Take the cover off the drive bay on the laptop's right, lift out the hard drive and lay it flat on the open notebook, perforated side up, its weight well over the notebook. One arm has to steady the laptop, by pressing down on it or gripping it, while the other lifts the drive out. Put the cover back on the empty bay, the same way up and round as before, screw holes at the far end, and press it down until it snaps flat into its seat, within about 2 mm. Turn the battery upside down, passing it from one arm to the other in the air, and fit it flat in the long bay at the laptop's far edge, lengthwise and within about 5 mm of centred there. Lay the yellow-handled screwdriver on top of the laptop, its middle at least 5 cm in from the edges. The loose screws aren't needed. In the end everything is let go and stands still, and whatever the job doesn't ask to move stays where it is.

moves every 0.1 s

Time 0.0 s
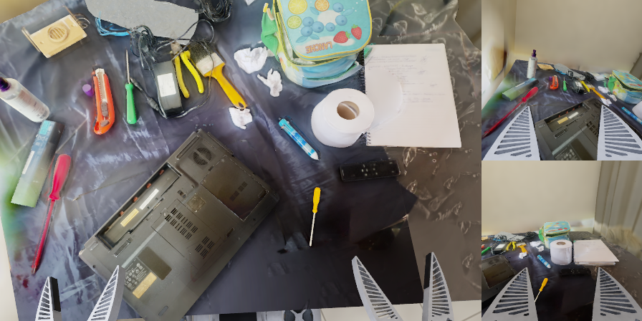C573 R577652256496535594600494506118e561614094 L450652247494533594593468518118e466612088

R488501509502495495500
R475503517505489490500
R476501516505490493500
R475501516505489493500
R471501520505486491500
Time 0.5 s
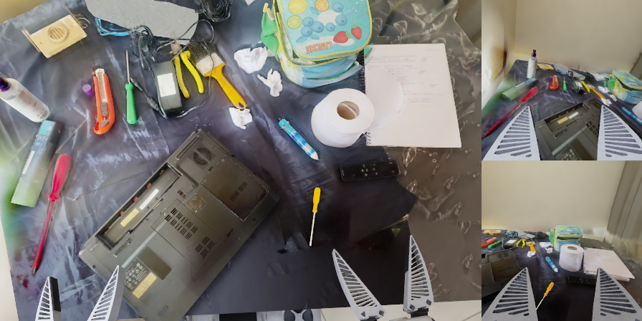C573 R567654263486530594596481521118e569621097 L450652247494533594593468518118e466612088

R477500516504489494500
R479499516504488493500
R475502518505485491500
R473502520506482489500
R475501520506482489500
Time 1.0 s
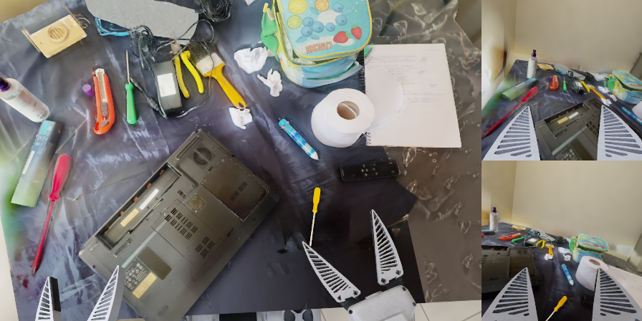C573 R554655271465526590584467542118e582631108 L450652247494533594593468518118e466612088

R477501518506482489500
R479501517506483489500
R481501516507483489469
R482500516507482489469
R483500515507482489486
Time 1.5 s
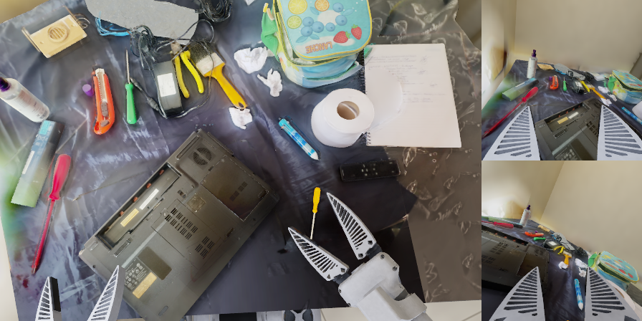C573 R544657279444526579561449560084e597639125 L450652247494533594593468518118e466612088

R483499514508483490505
R484500513508483491500
R483501511508482491500
R484500511508482490500
R485500511508482490500
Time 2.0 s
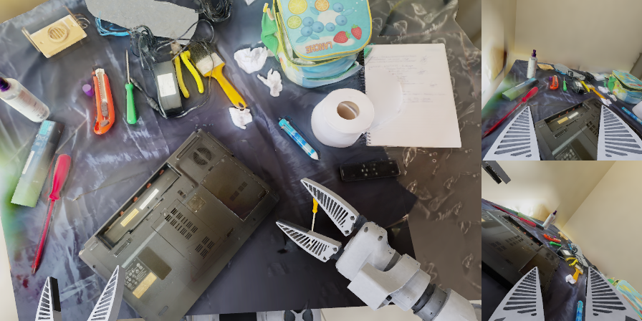C573 R535658285427527562532433567086e608642146 L450652247494533594593468518118e466612088

R486500511508482490500
R487499511508483491500
R488499511509483491500
R488499511509483490500
R490498511509483490500
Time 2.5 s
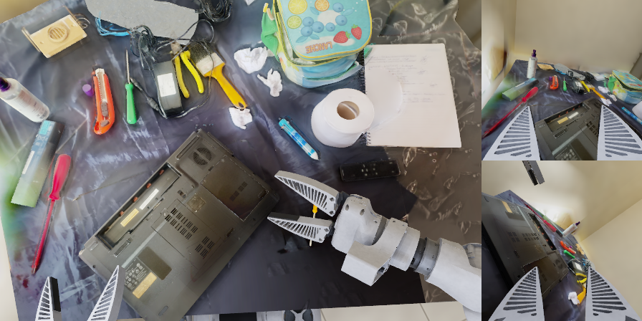C573 R527660289415533542501422562086e612641169 L450652247494533594593468518118e466612088

R491498512509483490500
R492499512509483489500
R492497512510484489500
R492497512510484490500
R491498511510484490500
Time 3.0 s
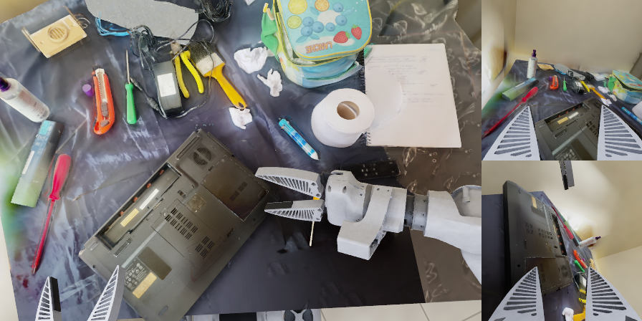C573 R521662292413544522470417547086e609637193 L450652247494533594593468518118e466612088

R491498511510484489500
R491497511510484489500e492477547
R492498510510484489500e493473545
R496496513510485488500
R494497511510486488500
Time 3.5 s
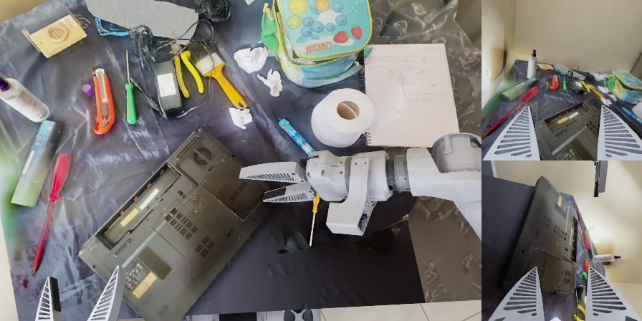C573 R517664294418557507446419525086e603628213 L450652247494533594593468518118e466612088

R491498509510485489500
R492500507510485488500e487470535
R492499508510485488500e488467532
R496496511510486488500
R494497509510486488500
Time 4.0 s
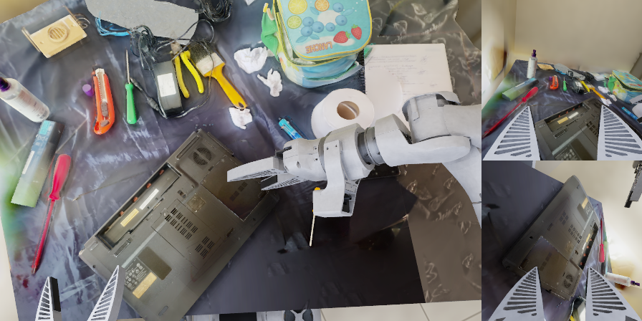C573 R512665297431572498428430497086e594616229 L450652247494533594593468518118e466612088

R493501506510486487500
R493503505509485487500e485469521
R494503504509485487500e493460521
R498495511510487487500
R497495509510486487500
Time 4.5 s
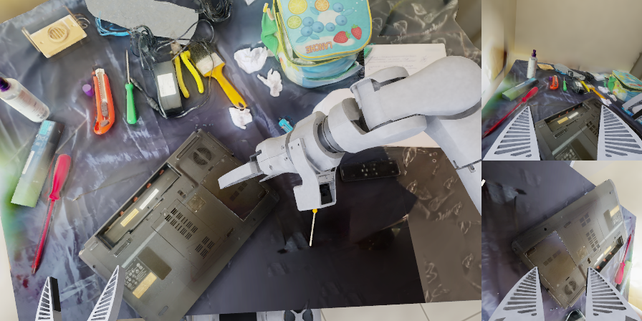C573 R508670297452587495419453466086e585600239 L450652247494533594593468518118e466612088

R496498506509485487500
R497496507509485487500
R496497507508486487500
R496498505507485487500
R497499503507485487500
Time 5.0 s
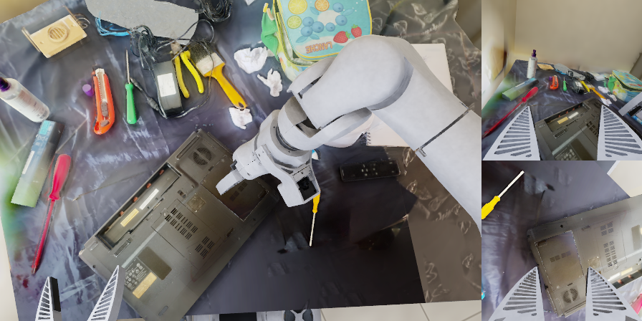C573 R507673298471596497422475443086e576585244 L450652247494533594593468518118e466612088

R497496503505491492500
R498500501503490491500e478480502
R502505500503487488500e469478502
R496498505506484487500
R495499504505484487500
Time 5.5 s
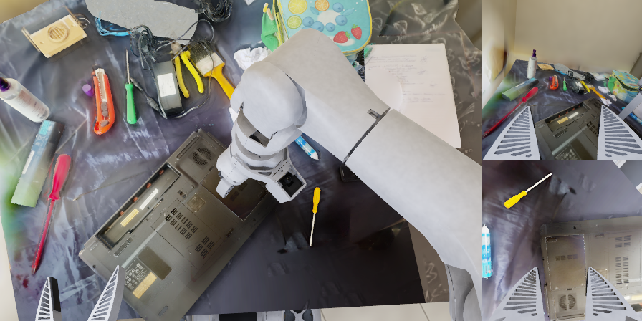C573 R506675297492600501435496424086e562576244 L450652247494533594593468518118e466612088

R498501500502490492500
R497498500501496497500
R502499502
R502500502
R503500502
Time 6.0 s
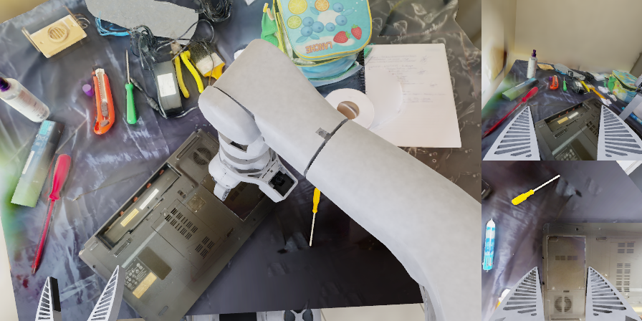C573 R505675297496600502440499420086e557575243 L450652247494533594593468518118e466612088

R503500502
R502500501
hold
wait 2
R499507497500501501500
R497512494
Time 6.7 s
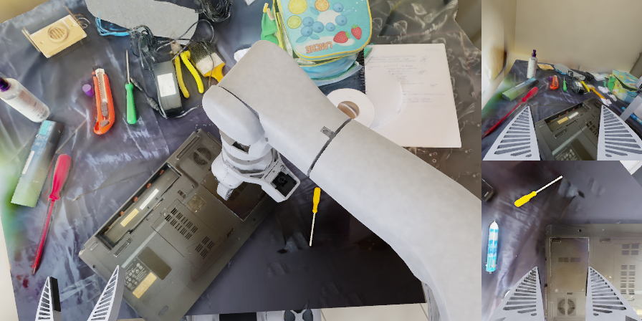C573 R507676297497600503439501421086e557575243 L450652247494533594593468518118e466612088

R494514493
R493512494e503496500
R493509495e502492500
R493504500
R494504499
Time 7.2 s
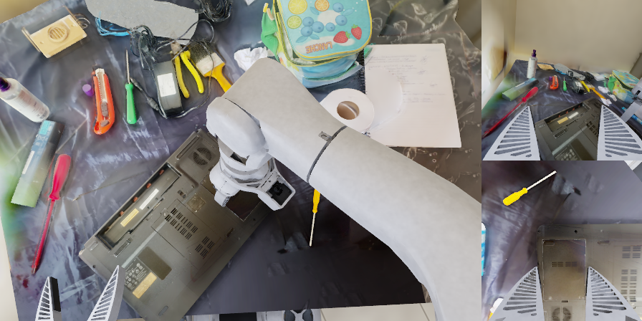C573 R505681295496600503439500421086e559574244 L450652247494533594593468518118e466612088

R497506499
R498505499e499492500
R498505499e498490500
R493501502
R494502500
